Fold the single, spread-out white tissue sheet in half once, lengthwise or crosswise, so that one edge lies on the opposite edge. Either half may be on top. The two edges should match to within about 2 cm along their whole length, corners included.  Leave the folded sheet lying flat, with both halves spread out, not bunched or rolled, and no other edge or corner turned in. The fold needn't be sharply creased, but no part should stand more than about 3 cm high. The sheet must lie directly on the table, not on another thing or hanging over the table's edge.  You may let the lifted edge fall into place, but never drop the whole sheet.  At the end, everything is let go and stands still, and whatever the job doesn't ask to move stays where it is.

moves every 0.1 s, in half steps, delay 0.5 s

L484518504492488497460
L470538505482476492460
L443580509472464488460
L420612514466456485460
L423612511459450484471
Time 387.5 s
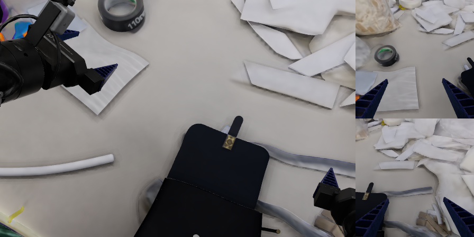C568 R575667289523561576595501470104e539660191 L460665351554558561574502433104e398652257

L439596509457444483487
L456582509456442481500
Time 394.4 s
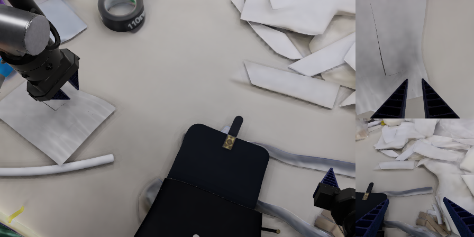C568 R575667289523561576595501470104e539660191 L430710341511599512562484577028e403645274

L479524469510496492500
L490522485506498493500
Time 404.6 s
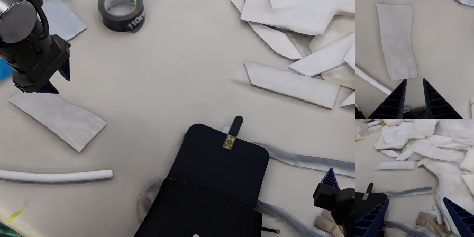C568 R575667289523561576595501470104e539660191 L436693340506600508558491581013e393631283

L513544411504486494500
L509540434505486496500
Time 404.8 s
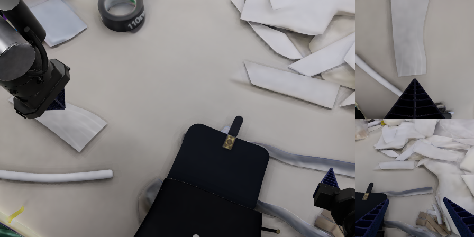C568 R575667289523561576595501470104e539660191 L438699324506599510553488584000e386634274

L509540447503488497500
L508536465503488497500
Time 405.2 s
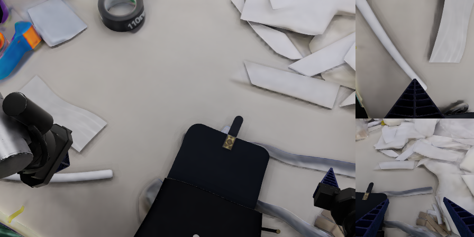C568 R575667289523561576595501470104e539660191 L439708302506599515545483588000e380638255

L501522491499496498500
L501514497
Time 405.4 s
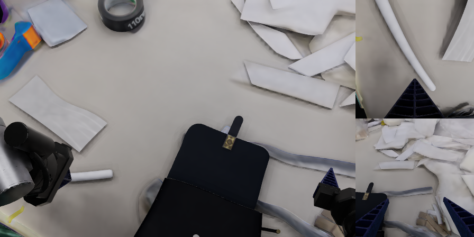C568 R575667289523561576595501470104e539660191 L440711298506598517541482589000e380640250

L502510499
L501506502
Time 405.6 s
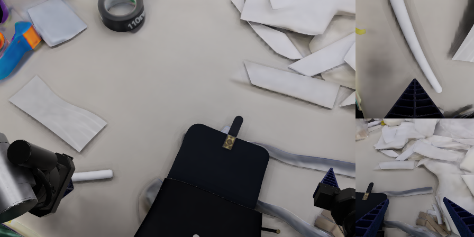C568 R575667289523561576595501470104e539660191 L441715294507598519537480591000e380641245

hold
hold
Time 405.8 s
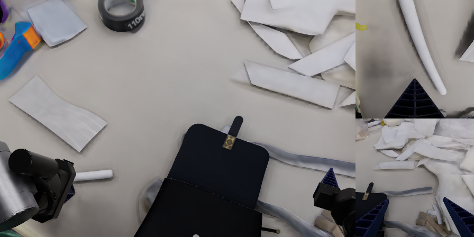C568 R575667289523561576595501470104e539660191 L441717293507598518536480591000e380642244

hold
L502500516503498501500
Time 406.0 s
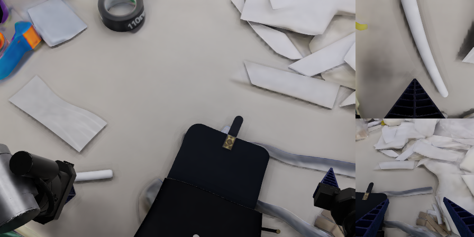C568 R575667289523561576595501470104e539660191 L441719293507598518535480592000e380642243

L503500531504498500500
L504500537
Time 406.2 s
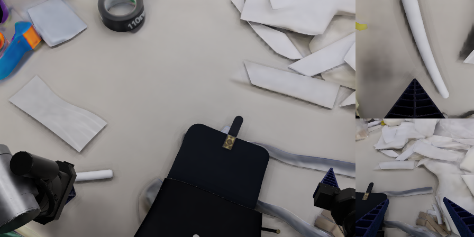C568 R575667289523561576595501470104e539660191 L441719293507598518535480592000e380642243

L503500535
L502498532
L498498529
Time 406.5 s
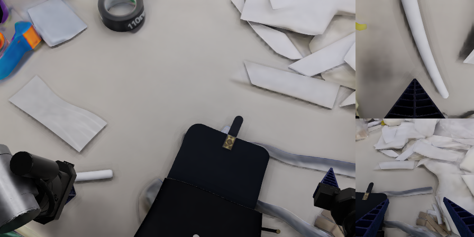C568 R575667289523561576595501470104e539660191 L440719293507598519535480592000e381642243

L497498525
L498498522
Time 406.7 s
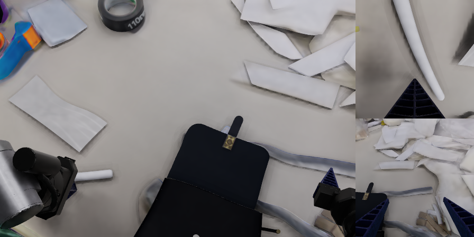C568 R575667289523561576595501470104e539660191 L441719296507598520534479592000e382643245

L500498515
L498498511
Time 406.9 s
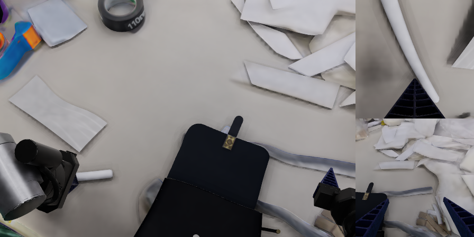C568 R575667289523561576595501470104e539660191 L441719300507598520534479592000e383644247

L497496503
L497492499
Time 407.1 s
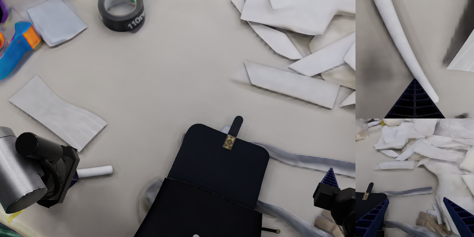C568 R575667289523561576595501470104e539660191 L441719302507598520534479592000e383644248

L499472492
L497456486
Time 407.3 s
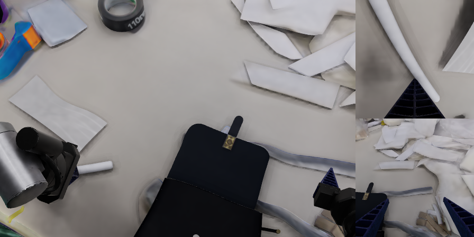C568 R575667289523561576595501470104e539660191 L441719304507598520534479592000e383644250

L498470494
L500490500
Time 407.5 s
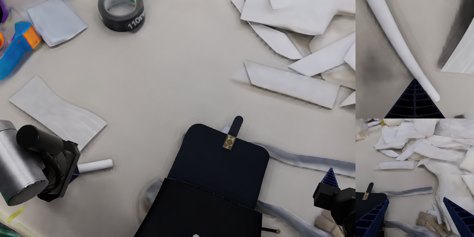C568 R575667289523561576595501470104e539660191 L441719304507598520534478592000e383644250

hold
hold
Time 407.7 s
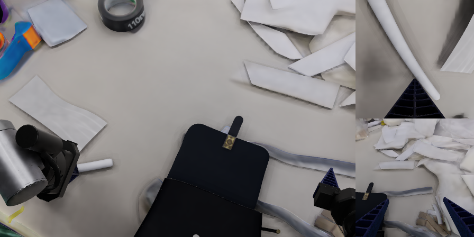C568 R575667289523561576595501470104e539660191 L441717303507598520534479592000e383643250

L498476501500500500540
L499454503500500500540
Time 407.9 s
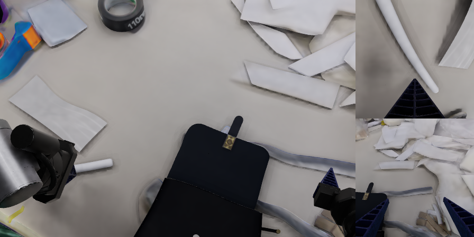C568 R575667289523561576595501470104e539660191 L441713303507598520534478591000e382642250

L498428518502500499540
L498412529502500499540
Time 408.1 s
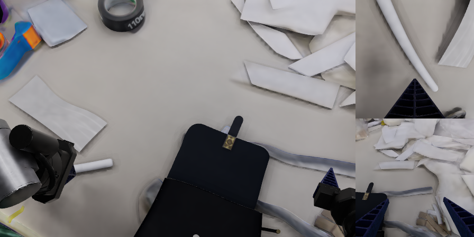C568 R575667289523561576595501470104e539660191 L441713302507598520534479591000e381642250

L496408549502502499529
L495412560502502499514
L495430558e488446567
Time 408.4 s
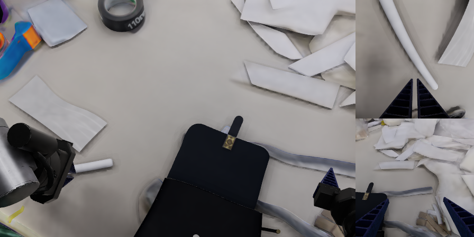C568 R575667289523561576595501470104e539660191 L441710302507598520534479592020e381641251

L495450547e483440556
L495476526
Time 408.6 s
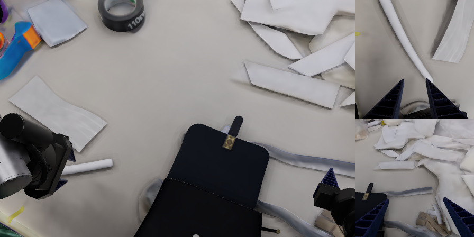C568 R575667289523561576595501470104e539660191 L440703303507598519534480592050e380640254

L500492511
hold
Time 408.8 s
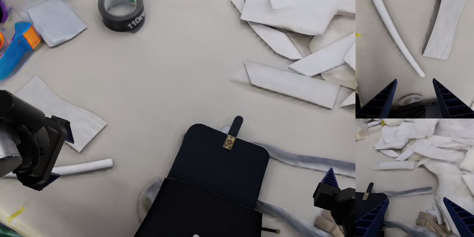C568 R575667289523561576595501470104e539660191 L440694308508598519535480592070e380637260

hold
hold
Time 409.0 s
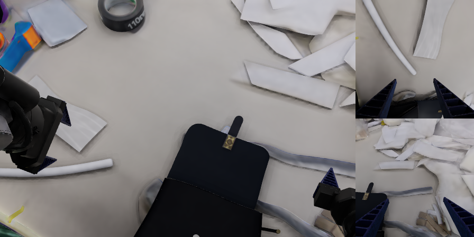C568 R575667289523561576595501470104e539660191 L439686314507598519535479591071e379631267

hold
hold
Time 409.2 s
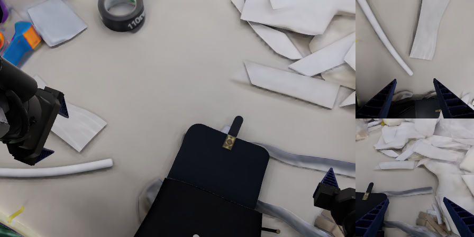C568 R575667289523561576595501470104e539660191 L439685315507598520535479591071e378629269

hold
hold
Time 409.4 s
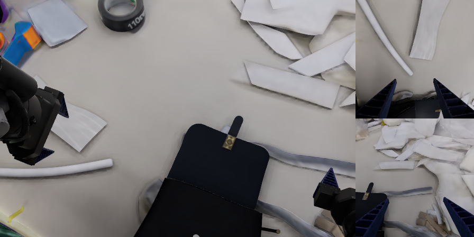C568 R575667289523561576595501470104e539660191 L439685315507598520535479591071e378629269

hold
hold
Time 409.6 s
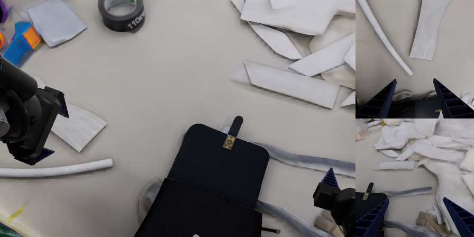C568 R575667289523561576595501470104e539660191 L439685315507598520535479591071e378629269

hold
hold
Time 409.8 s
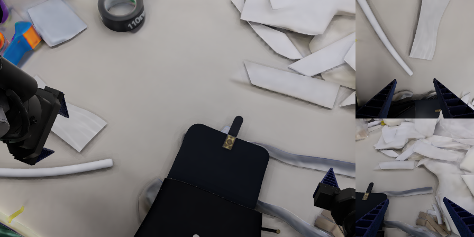C568 R575667289523561576595501470104e539660191 L439685315507598520535479591071e378629269

hold
hold
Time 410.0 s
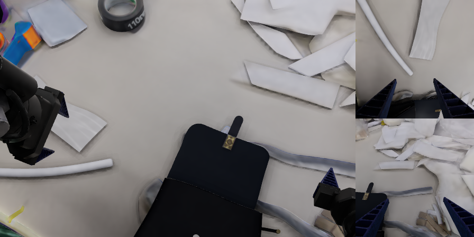C568 R575667289523561576595501470104e539660191 L439685315507598520535479591071e378629269

done
